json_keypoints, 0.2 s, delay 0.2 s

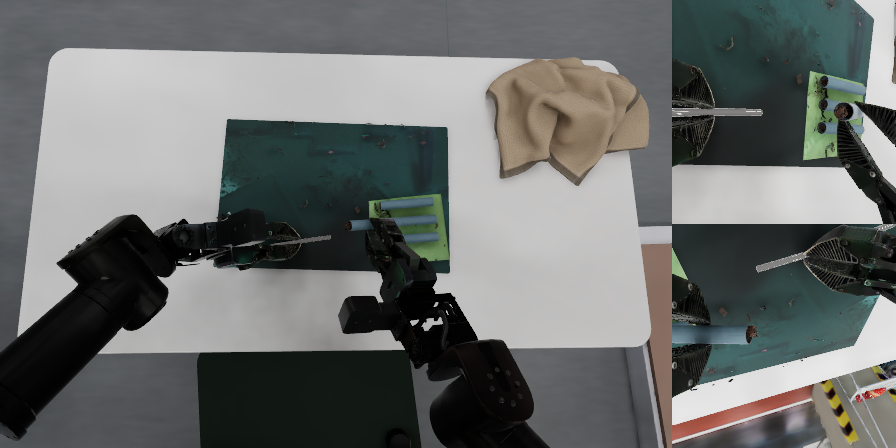R 428 -153 85, 78 21 -59, 63 -29 72, 17. L 424 -11 17, 4 -70 -71, -100 -6 0, 6. Camera 308 -34 850, 17 -7 -98, -10 -99 5
{"right": {"points": [335.1, -178.4, 156.1, 416.6, -147.8, 71.4, 440.1, -158.7, 98.4]}, "left": {"points": [419.0, 73.3, 102.3, 410.6, -11.6, 17.0, 436.7, -10.1, 16.9]}}

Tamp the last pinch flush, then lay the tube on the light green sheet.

{"right": {"points": [335.1, -178.3, 156.2, 418.6, -148.8, 73.8, 438.0, -157.8, 96.1]}, "left": {"points": [421.1, 58.5, 175.5, 415.4, -15.1, 80.3, 435.3, -14.0, 80.4]}}
